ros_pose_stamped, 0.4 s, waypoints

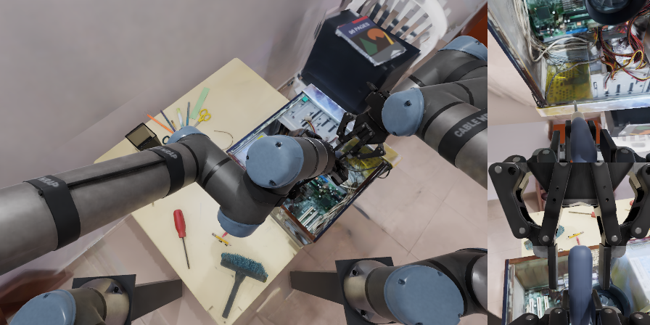R 324 -265 321, -33 63 -71, 88 47 0, 22. L 313 -246 338, 32 -63 -71, 89 46 0, 42. Camera 73 3 886, 39 -5 -92, -6 -100 3
right_pose: {position: {x: 0.3238, y: -0.2647, z: 0.3207}, orientation: {x: -0.477, y: -0.791, z: -0.197, w: 0.329}}
right_gripper: {position: 0.0221}
left_pose: {position: {x: 0.3125, y: -0.2458, z: 0.3380}, orientation: {x: 0.479, y: 0.791, z: -0.198, w: 0.325}}
left_gripper: {position: 0.0416}

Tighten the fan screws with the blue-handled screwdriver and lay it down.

right_pose: {position: {x: 0.3237, y: -0.2648, z: 0.3205}, orientation: {x: -0.477, y: -0.791, z: -0.197, w: 0.328}}
right_gripper: {position: 0.0005}
left_pose: {position: {x: 0.3135, y: -0.2470, z: 0.3373}, orientation: {x: 0.479, y: 0.790, z: -0.199, w: 0.325}}
left_gripper: {position: 0.0375}
